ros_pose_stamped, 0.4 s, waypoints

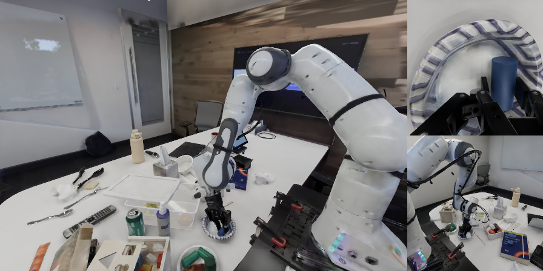R 359 83 23, -43 0 -90, -90 1 43, 36. Camera 78 553 654, 62 -71 -34, -75 -67 3
pose: {position: {x: 0.3590, y: 0.0831, z: 0.0233}, orientation: {x: 0.688, y: -0.692, z: -0.156, w: 0.155}}
gripper: {position: 0.0360}

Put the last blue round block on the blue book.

pose: {position: {x: 0.3577, y: 0.0824, z: 0.0244}, orientation: {x: 0.689, y: -0.690, z: -0.160, w: 0.156}}
gripper: {position: 0.0000}
